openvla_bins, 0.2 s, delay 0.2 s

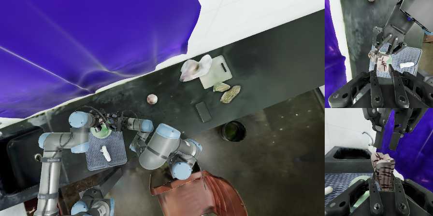R -384 84 1242, -97 -10 22, 8 -99 -11, 40. L -397 86 1159, -1 11 99, 36 93 -10, 35. Camera 1444, 0 -11 -99

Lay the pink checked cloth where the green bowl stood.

162 104 126 119 156 150 1 113 131 108 128 128 128 103
